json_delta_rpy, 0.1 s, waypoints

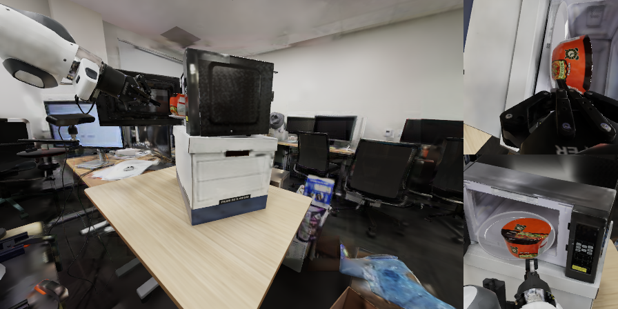R 453 -32 419, 92 -9 -38, 38 -4 93, 0. Camera 127 -601 388, 80 55 -24, 58 -82 5

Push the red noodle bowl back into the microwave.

{"arm": {"position": {"x": 23.3, "y": -4.6, "z": -4.3}, "rotation": {"roll": -0.1, "pitch": -0.2, "yaw": -0.1}}}
